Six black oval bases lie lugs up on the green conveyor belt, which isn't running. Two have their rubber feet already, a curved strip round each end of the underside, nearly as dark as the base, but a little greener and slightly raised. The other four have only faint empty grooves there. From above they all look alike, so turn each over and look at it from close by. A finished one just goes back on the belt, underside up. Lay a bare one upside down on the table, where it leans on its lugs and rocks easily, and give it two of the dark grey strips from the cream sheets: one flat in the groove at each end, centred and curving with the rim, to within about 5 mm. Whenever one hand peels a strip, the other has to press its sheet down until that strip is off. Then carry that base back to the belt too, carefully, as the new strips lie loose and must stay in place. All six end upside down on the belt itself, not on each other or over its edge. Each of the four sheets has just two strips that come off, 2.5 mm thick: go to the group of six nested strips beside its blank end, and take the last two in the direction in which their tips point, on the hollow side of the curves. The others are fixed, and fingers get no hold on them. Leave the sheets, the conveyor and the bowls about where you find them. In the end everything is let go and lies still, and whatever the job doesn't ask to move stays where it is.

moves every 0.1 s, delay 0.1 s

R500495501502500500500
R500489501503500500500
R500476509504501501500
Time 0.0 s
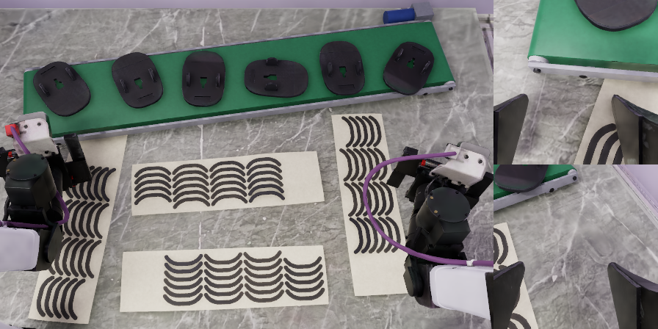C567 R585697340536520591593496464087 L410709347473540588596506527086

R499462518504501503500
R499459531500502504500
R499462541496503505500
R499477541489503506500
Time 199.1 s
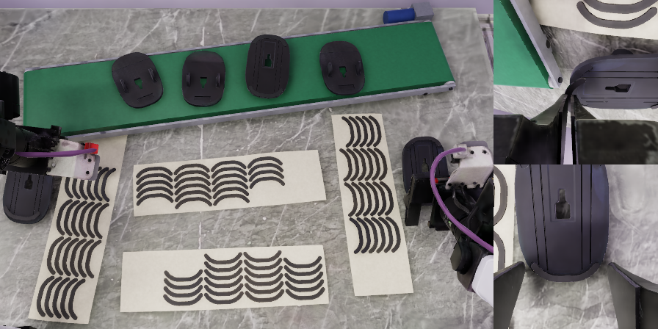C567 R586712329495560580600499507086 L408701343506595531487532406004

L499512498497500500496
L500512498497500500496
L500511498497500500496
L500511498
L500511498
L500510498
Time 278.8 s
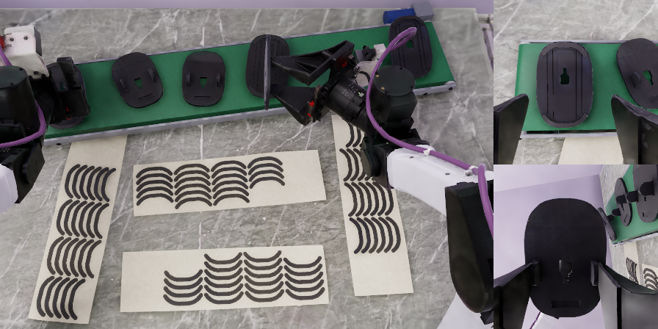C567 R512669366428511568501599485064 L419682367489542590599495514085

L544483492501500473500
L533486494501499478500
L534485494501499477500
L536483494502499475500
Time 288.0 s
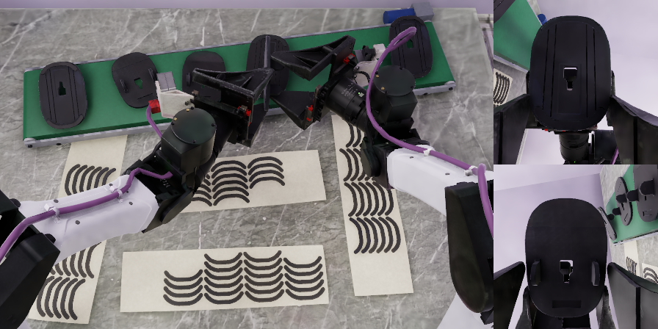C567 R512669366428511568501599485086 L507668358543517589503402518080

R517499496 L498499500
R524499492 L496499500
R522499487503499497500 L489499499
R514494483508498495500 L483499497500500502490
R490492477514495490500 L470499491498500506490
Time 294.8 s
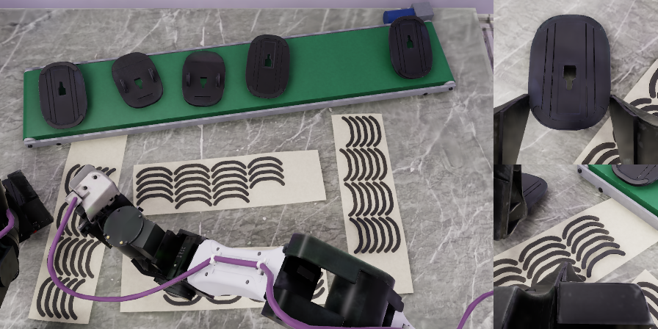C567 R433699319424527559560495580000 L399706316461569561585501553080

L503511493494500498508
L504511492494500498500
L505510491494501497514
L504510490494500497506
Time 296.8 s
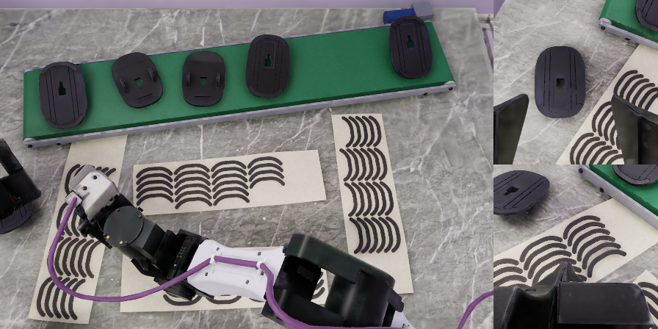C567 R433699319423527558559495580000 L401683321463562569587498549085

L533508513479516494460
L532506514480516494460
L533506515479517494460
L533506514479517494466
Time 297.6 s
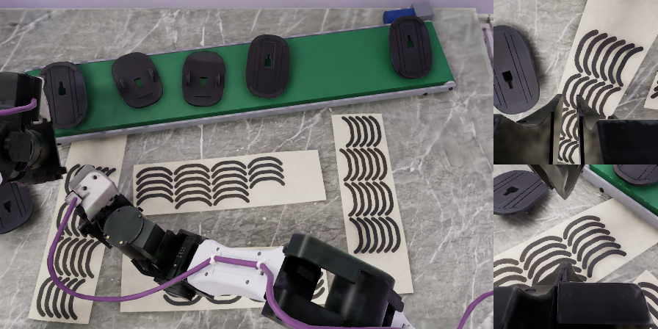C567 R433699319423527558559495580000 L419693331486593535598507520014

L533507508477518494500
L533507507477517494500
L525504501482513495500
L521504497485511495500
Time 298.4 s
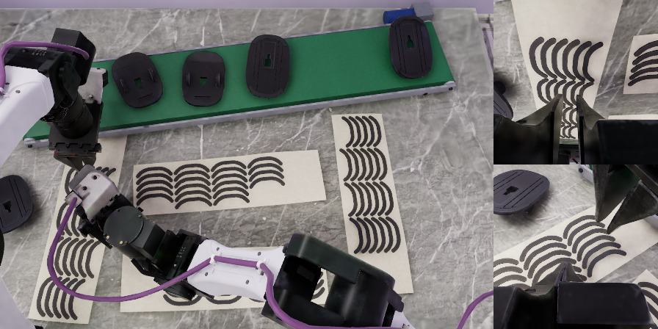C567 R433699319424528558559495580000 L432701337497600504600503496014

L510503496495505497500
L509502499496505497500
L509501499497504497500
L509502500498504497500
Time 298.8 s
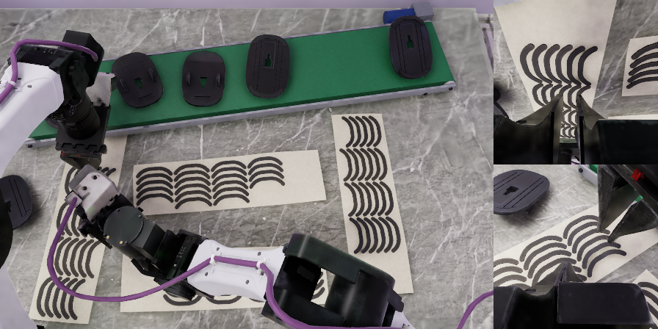C567 R433699319424528558559495580000 L433704337498600499600502493014

L508502499499503497500
L508501499499503498500
L507501498499503498500
L507501498499503498500
L507500498499502498500
L507500498499502498500
L506500497498502498500
L506500498498502498500
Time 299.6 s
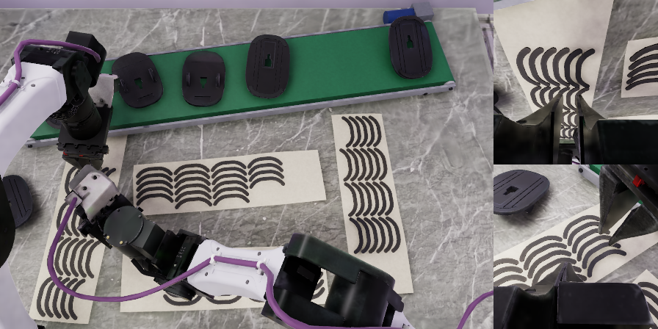C567 R433699319424528558559495580000 L434705337498600499600502492014

L504500498
L502499499
L501498500
L500497501
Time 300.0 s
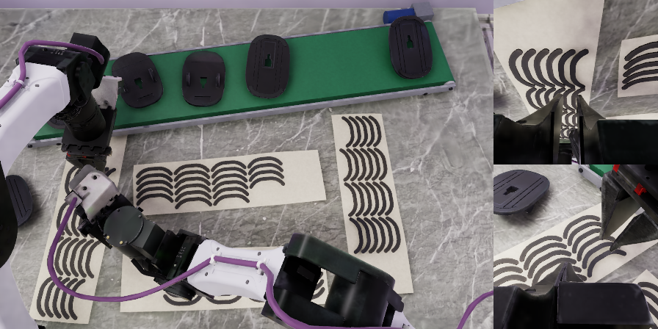C567 R433699319424528558559495580000 L435706336500600497600500490014

L500497501
L500497501
L500498501
hold
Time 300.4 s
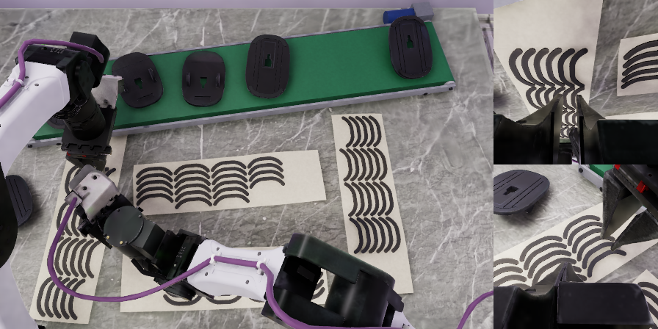C567 R433699319424528558559495580000 L435705337500600497600500490014

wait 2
R501502501 L501502501501500500500
R501503501 L502503501502501500500
R502508503499500498500 L504508502
R502512504 L505512501503501500500
R504519507498500496500 L504517501
R505525510498500495500 L502521499
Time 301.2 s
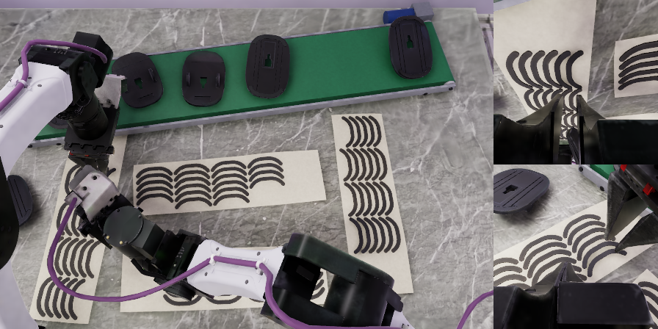C567 R433701319424528558559495580000 L436706337500600499599500489014

R507525511498500495500 L500520499
R507523510498500495500 L499520500
R505516506499499497500 L499517499
R504514503499499497500 L499515499
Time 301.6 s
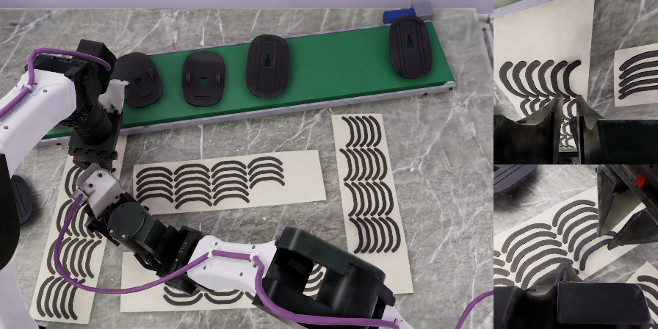C567 R435707322426533558560495580000 L437709337500600500599500488014

R503513502 L499513498
R503511502 L499512498
R504512501500500498500 L498511497
R505511501500500498500 L498510496
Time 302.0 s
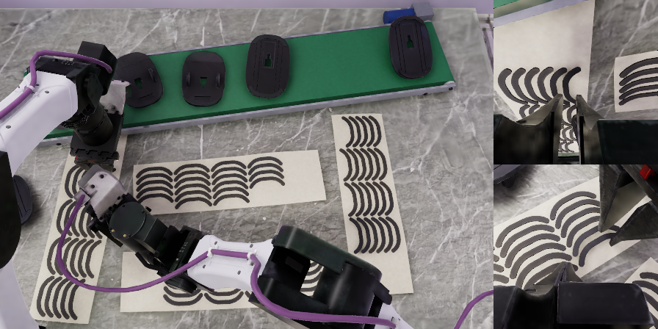C567 R435710322426535557559494580000 L437711338501600501599499488014

R505511501 L498509496
R506512500500500498500 L498509495
R507514500499500497500 L498509495
R507513500 L498507496
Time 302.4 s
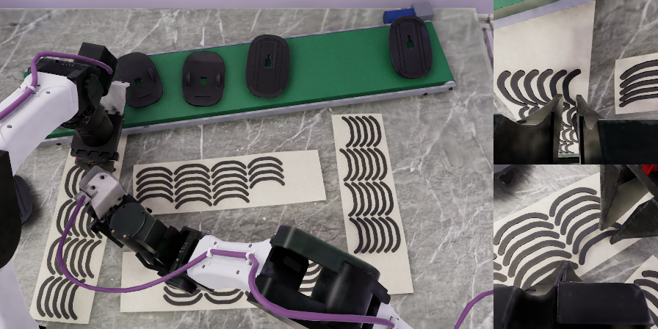C567 R435711322426536557559494580000 L437712337501600500599499488014

R507513500 L499504499
R507512500 L499502501
R507512500
R506511500
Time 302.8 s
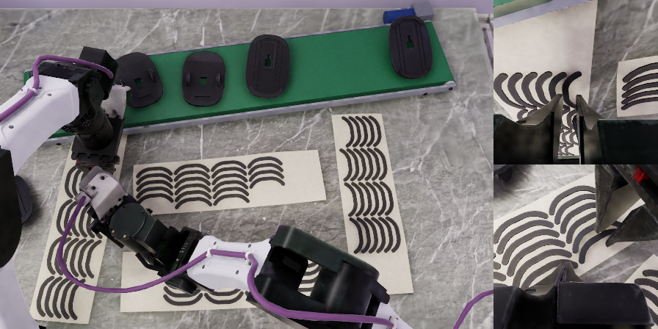C567 R435712322426536557559494580000 L437713337501600500599499488014

R506512500
R506511500
R506511500
R506511500
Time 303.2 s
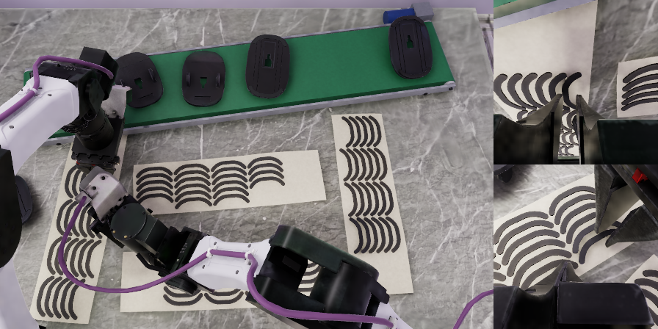C567 R435712322426535557559495580000 L437713337501600500599499488014

R506511500499500497500
R506511499499500496500
R506510499499500496500
R505510499499500496500
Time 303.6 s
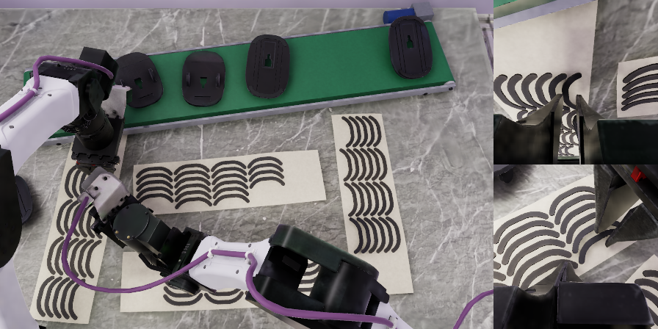C567 R436712322425534557559495581000 L437713337501600500599499488014

R505510499499500496500
R505510500499500496500
R505510499499500496500
R505510499499501496500
R505509500499501496500
R504508500499501497500
R504508500
R504508500
R504507500
R504507500
R504507500 L500501500
R504507500 L499502502500500501500
R504507500 L499504501
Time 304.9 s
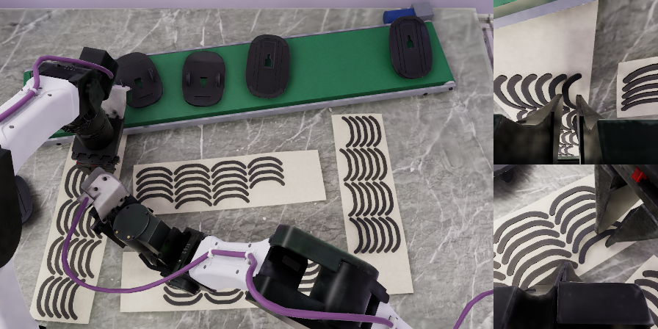C567 R436712322425534557559494581000 L437713337501600500599499489014

R504507500 L499506500499500501500
R504507500 L499507500
R504507500 L499507500499500501500
R504507500 L499505501
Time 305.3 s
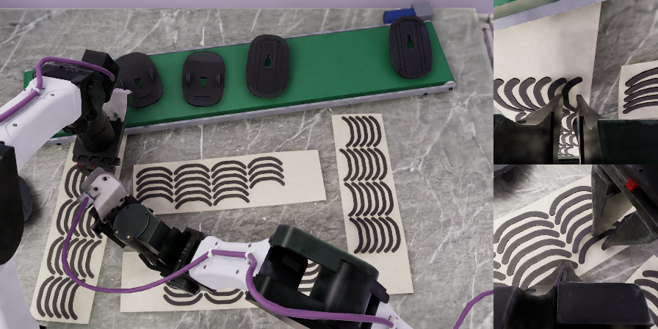C567 R436712322425534557559494581000 L437715336500600498599500489014

R504507500 L499502503
R504507500 L499502503
R504507500 L499502503
R504507500 L499502503
R504507500 L499502503
R504507500 L499502503
R504507500 L499502503
R504507500 L499502503
R504507500 L499502503
R504507500 L500502503500500501495
R504507500 L500502503500500501495
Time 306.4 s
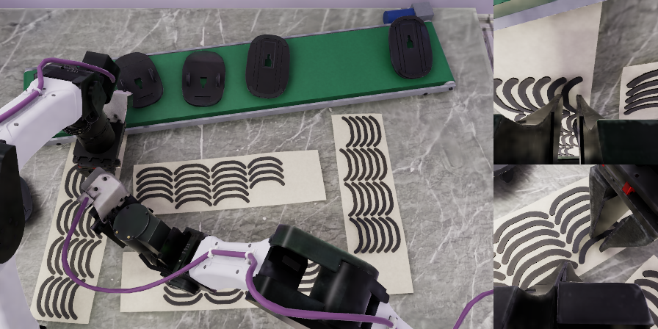C567 R436712322425534557559494581000 L437716335500600497599500489014

R504507500 L499502503501500501487
R504507500 L499502503501500501489
R504507500 L500503503501501500494
R504507500 L501503502
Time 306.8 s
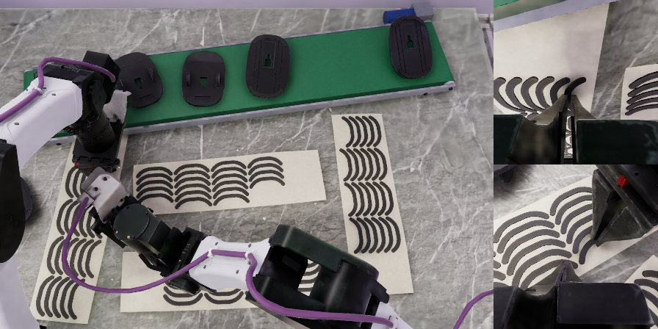C567 R436712322425534557559494581000 L436716335499600497599501489004

R504507499 L501502502
R504507500 L501502502
R504507500 L501502502
R504507500 L501502502
R504507500 L501502502
R504507500 L501502502
R504507500 L501502503
R504507500 L501502502
R504507500 L501502503
R504507500 L501502502
R504507500 L501501503
R504507500 L501500503
R504507499 L501496505503501499496
R504507500 L502492506505501499496
R504507500 L502485508507501499496
R504507500 L502479510509501498496
R504507500 L502470511511501498496
R504507499 L503462513513501497496
R504507499 L501448514514505496496
R504507500 L499437515514509495496
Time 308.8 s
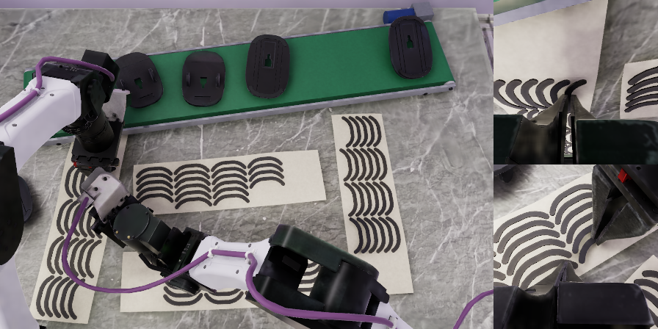C567 R436712322425534557559494581000 L436714336499600498599501489004

R504507499 L489431513510515493496
R504507499 L480430505504521492496
R504507499 L469442494498525492496
R503507499 L465452485494528491496
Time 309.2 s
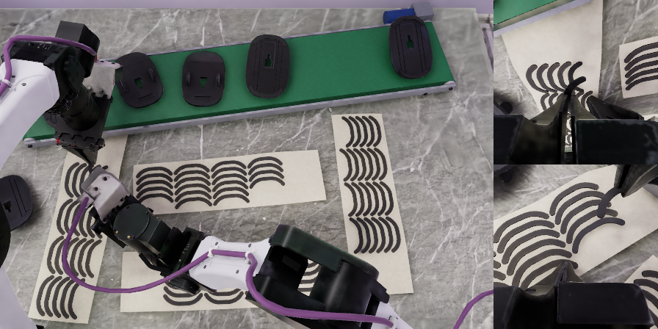C567 R436712322425534557559494581000 L432700342503600507598499480004

R503507499 L475464482494525492496
R503507499 L474472482493527491496
R504507499 L472479483492529491496
R504507499 L479484486493525491496
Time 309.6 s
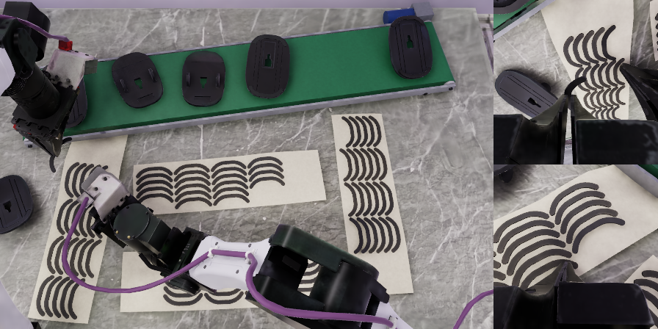C567 R436712322425534557559494581000 L420692340507600501592493462004

R503507499 L474488486493525491496
R503507499 L472490485493527490496
R504507499 L480489489495523491496
R504507499 L477494489495524490496
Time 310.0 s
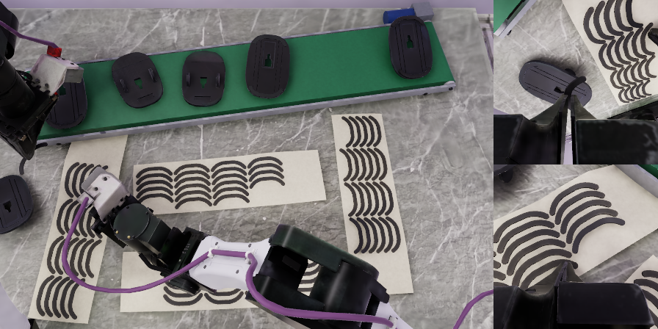C567 R436712322425534557559494581000 L409692339511599491583486446004

R504507499 L475499487494525490496
R503507499 L480498489495523491496
R504507499 L479505490495522491496
R504507499 L478509490496522491496
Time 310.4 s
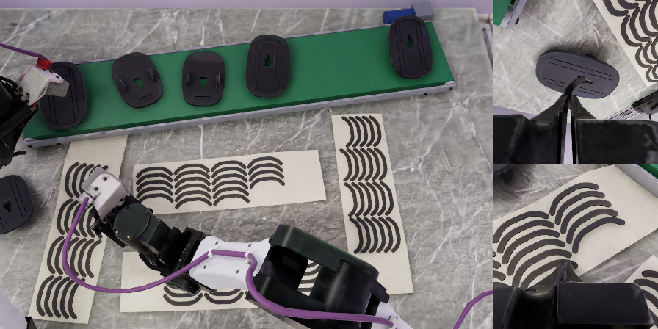C567 R436712322425534557559494581000 L400695337513597482571478434004

R503507499 L480510492496520492496
R504507499 L484512493497518494496
R504507499 L488512493498515495496
R504507499 L491510495499513496496
